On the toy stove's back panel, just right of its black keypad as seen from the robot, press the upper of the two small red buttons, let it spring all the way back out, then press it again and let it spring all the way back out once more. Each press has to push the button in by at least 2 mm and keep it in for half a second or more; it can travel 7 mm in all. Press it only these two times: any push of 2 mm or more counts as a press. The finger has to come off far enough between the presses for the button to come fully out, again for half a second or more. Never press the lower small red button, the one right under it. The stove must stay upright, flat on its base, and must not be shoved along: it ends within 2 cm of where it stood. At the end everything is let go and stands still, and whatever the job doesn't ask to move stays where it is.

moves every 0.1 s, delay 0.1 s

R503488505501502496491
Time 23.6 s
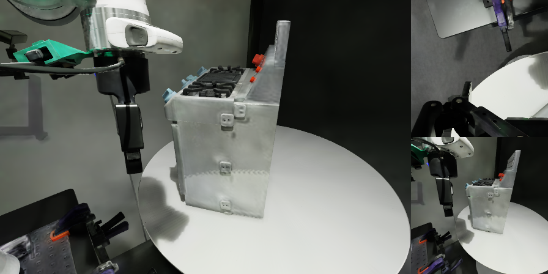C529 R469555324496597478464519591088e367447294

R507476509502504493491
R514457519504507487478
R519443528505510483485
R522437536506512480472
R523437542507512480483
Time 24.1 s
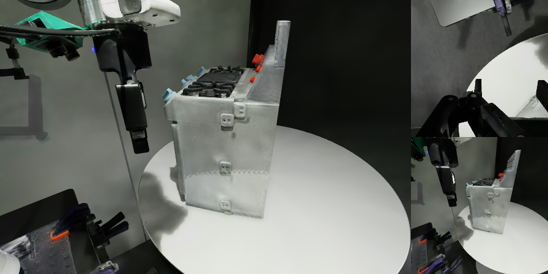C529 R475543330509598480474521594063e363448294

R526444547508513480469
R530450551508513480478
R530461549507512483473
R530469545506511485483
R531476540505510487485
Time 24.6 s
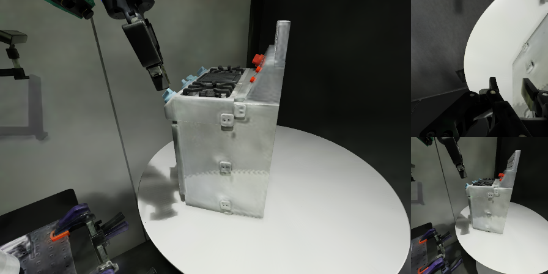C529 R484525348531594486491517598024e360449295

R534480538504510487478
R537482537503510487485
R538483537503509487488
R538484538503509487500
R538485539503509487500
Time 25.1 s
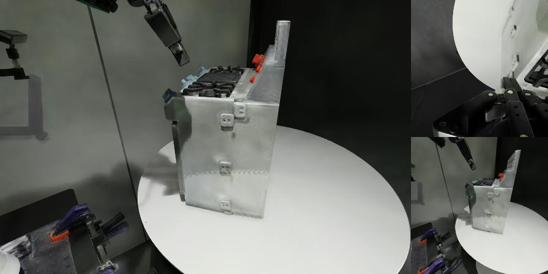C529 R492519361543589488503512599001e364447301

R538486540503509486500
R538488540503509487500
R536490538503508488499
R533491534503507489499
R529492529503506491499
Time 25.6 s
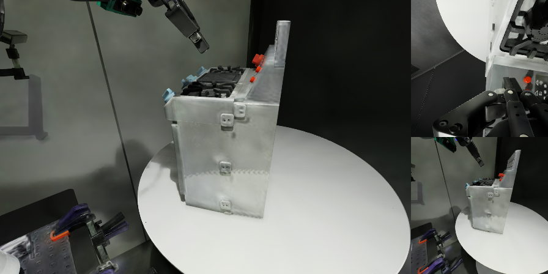C529 R502515374556582486514507599001e371445309

R524493522503505493499
R521494519502504494499
R519494516502504494499
R518494514502503495499
R516495513501502495499
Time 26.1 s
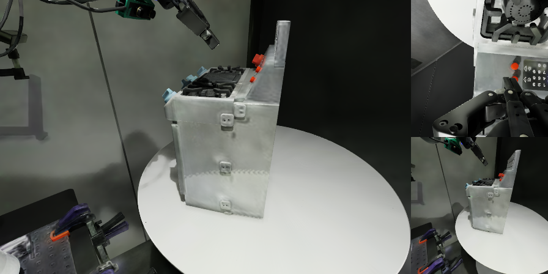C529 R508514381561578485520503598001e377444314

R516495512501502496499
R514495511501502496499
R514496511501502496499
R513496510501502496499
R511496507501501497499
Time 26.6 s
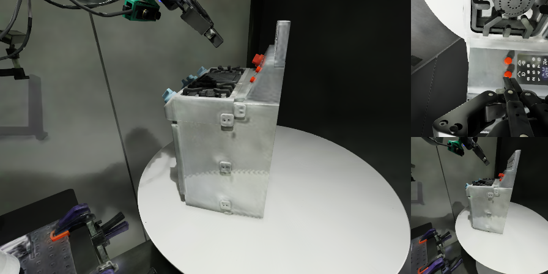C529 R510513384564576485522501598001e380444315

R510496505
R509496504
R509496503
R508496503
R507497503
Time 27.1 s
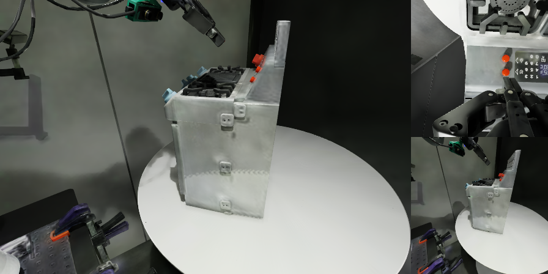C529 R511513385565575485522500597001e381444316

R505499503
R503500502
hold
hold
hold
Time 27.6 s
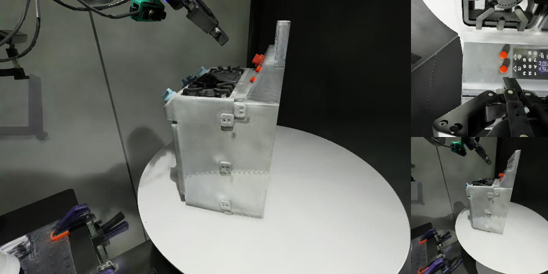C529 R513512386565574485522500597001e383444317

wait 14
R507510500
R516520501
R526531502
R531538503
R529537505
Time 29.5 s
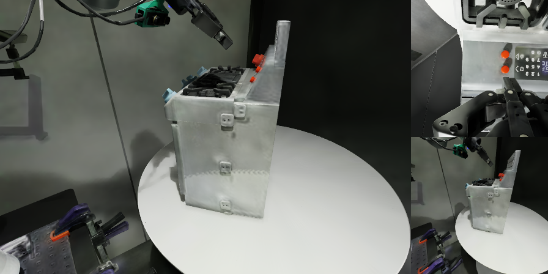C529 R518517385567573484523501597001e387444317

R528530505
R526522506
R523516506
R521513506
R515509506
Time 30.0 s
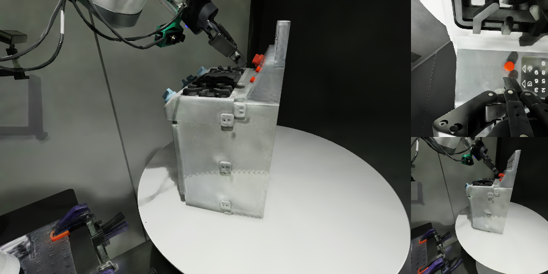C529 R525525384566574484523501597001e396444318

R513508505
R512507504
R513507504
R512507503
R513508503
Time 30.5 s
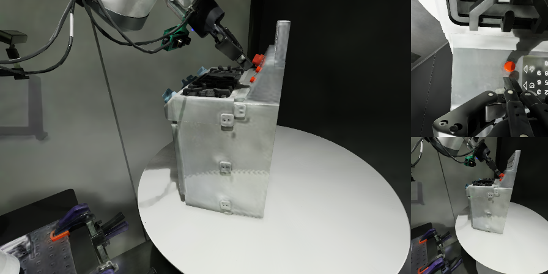C529 R528527384566574484523501597002e400445319

R513508503
R511507503
R509506504
R507505504
R506504504
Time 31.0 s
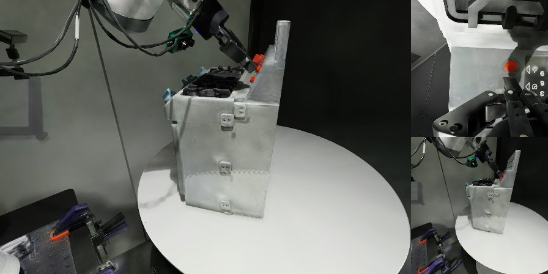C529 R530528384566574484523501597002e403445319

R506504504
R505504504
R505504503
R504503502
R503502502
R502501501
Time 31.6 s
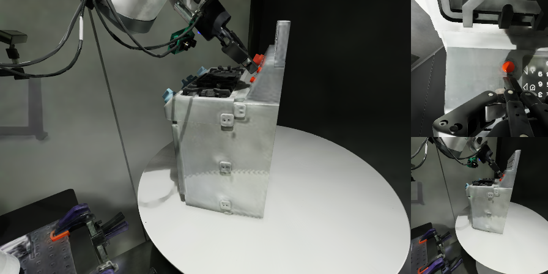C529 R531529385565574485522500597002e404445319

hold
hold
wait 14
R494497500
R490495501
R489495501
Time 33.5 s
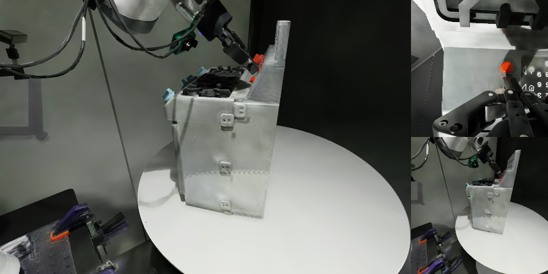C529 R532529385565574485522500597002e405445319

R487495501
R486497501
R487499500
R488500499
R489502499
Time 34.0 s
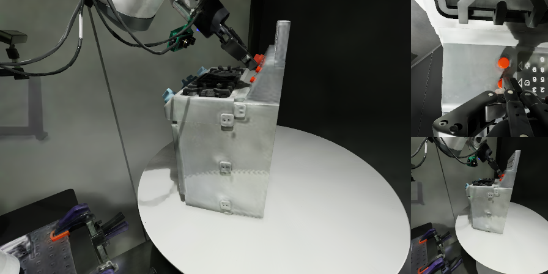C529 R531527386567573486521500598002e403445319

R489502499
R492504498
R495505498
R496505498
R499505498
R502506498
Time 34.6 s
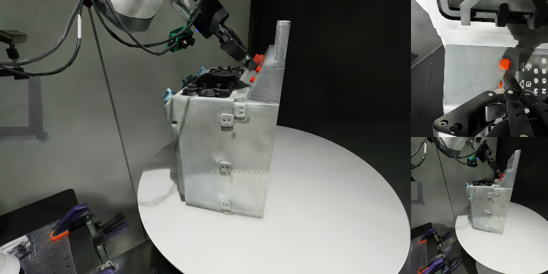C529 R531527385566573485522500598002e403445319

R503506498
R503507499
R502507501
R502507501
R502507501
R502507501
R502507501
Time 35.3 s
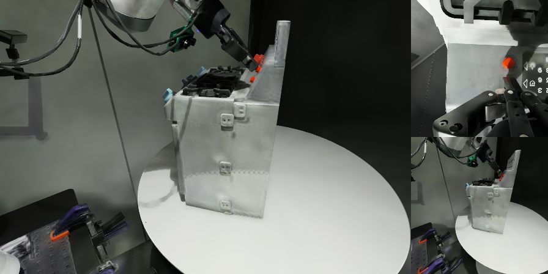C529 R531528384566573485522500597002e403445319

R502505501
R502503502
R502500502
R502498502
R502497502
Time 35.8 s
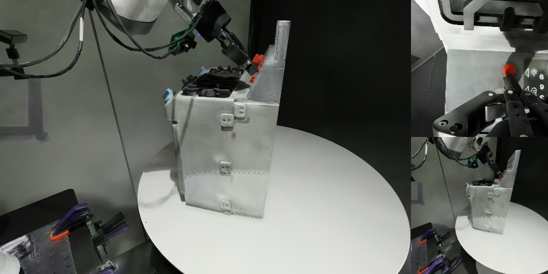C529 R531530384565574485522500597002e405445319

R502497501
R501498501
hold
hold
hold
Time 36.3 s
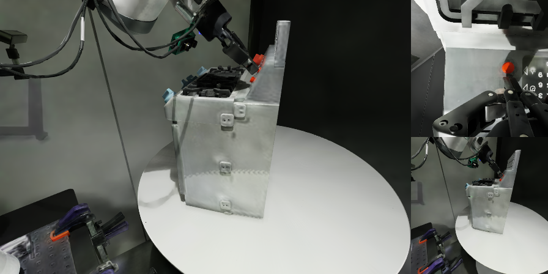C529 R532529385565574485522500597002e404445319

hold
R492494502
R485489504
R473476506
R462464506
R454452504498501500540
R449446500497501500540
R452453497496501500540
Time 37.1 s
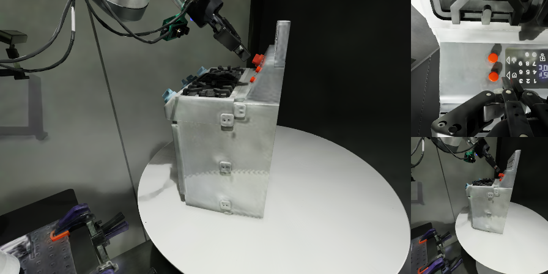C529 R526520390565575488522497598010e398444319

R458463494496501500540
R470480491496501501540
R479494489496501502540
R485502488497501503540
R487505489497501503535
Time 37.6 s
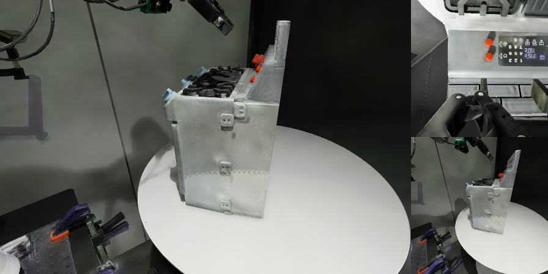C529 R517508391567573487522497598058e387444318

R488504490497501503525
R488503491497501502515
R489501492498501502506
R491499494
R494498496
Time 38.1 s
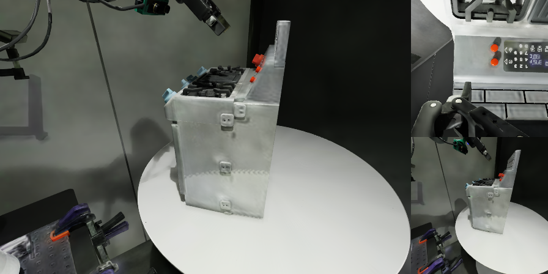C529 R515509390565575485523500597088e386444317

R497498498
hold
hold
R502502501
R502501501
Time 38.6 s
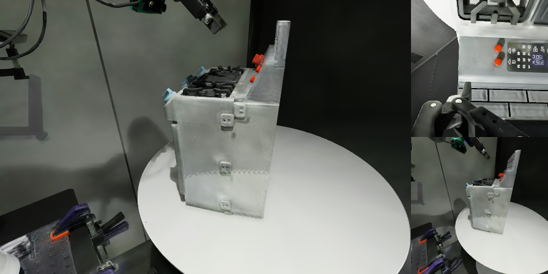C529 R513508388565574484523500597088e384444317

R502501502
R502501502
R502501502
R502501502
R502501502
R502501502
R502501502
R502500502
R501499502
R501499502
R501498502
R501499502
R501499502
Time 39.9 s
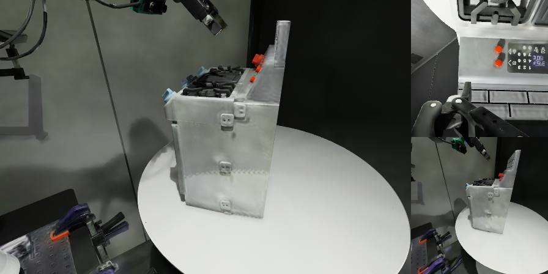C529 R513509388565575484523500597088e384444317

hold
hold
hold
hold
hold
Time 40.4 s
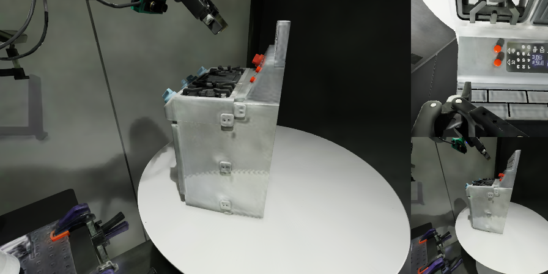C529 R514509389565575485523500597088e385444317

hold
hold
hold
hold
hold
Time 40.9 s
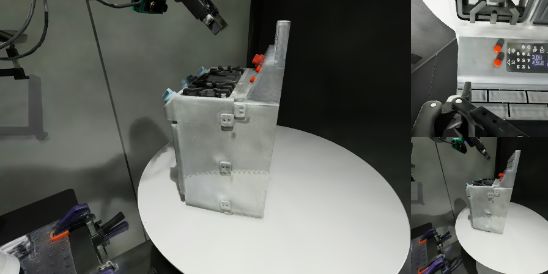C529 R514509389565575485523500597088e385444317

hold
hold
hold
hold
hold
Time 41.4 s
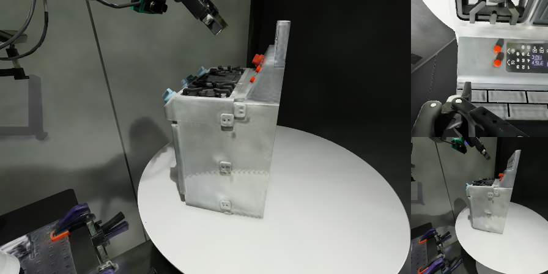C529 R514509389565575485523500597088e385444317

done
